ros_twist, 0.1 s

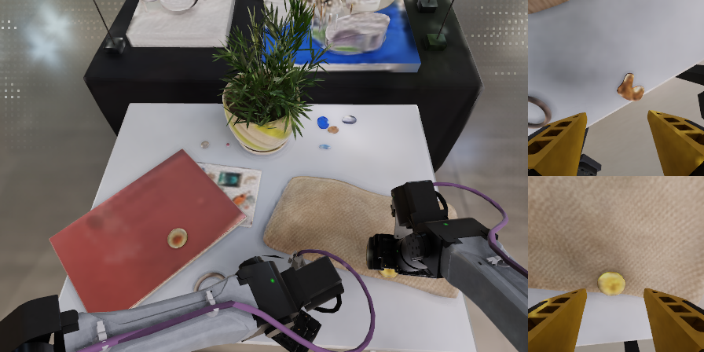R 266 -231 54, 21 -5 -98, -8 -100 4, 67. L 138 -7 65, 3 -9 -100, -52 -85 6, 76. Camera 47 -6 728, 51 6 -86, 6 -100 -4

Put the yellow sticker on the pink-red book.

right_twist: {linear: {x: 0.000, y: -0.001, z: -0.006}, angular: {x: 0.01, y: 0.03, z: -0.04}}
right_gripper: {position: 0.068}
left_twist: {linear: {x: -0.014, y: -0.047, z: -0.014}, angular: {x: 0.08, y: 0.04, z: -0.12}}
left_gripper: {position: 0.075}
